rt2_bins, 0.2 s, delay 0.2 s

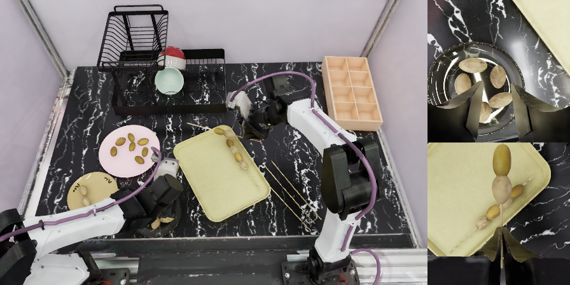R 383 -132 130, 20 64 -74, 96 -30 0, 2. L 207 107 63, 62 -16 -77, -25 -97 0, 35. Camera -151 -25 956, 53 -1 -85, -4 -100 -1

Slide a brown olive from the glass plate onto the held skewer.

0 128 128 128 128 128 128 255 128 129 120 128 128 128 149
